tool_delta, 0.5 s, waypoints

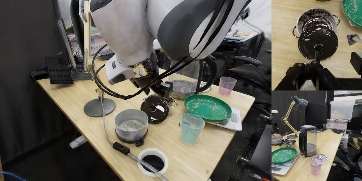R 64 255 426, 32 82 47, 81 3 -59, 60. Camera 406, -1 49 87, 100 2 0

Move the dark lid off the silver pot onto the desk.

R476476566507504485501
